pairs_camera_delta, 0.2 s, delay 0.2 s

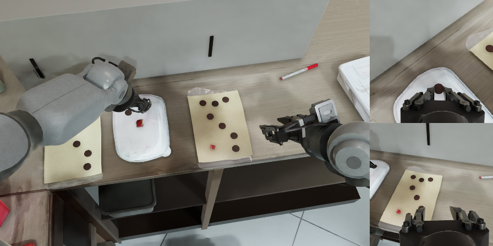R 219 2 869, -26 -14 96, 92 -35 20, 53. L -116 -56 1037, 23 7 97, 86 46 -24, 20. Camera 916, 0 -48 -88

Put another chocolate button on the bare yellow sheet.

R: position x=+0 y=+0 z=+0 | L: position x=+2 y=+1 z=-2 rotation rx=-0.2 ry=+0.6 rz=-0.5 grip=-7
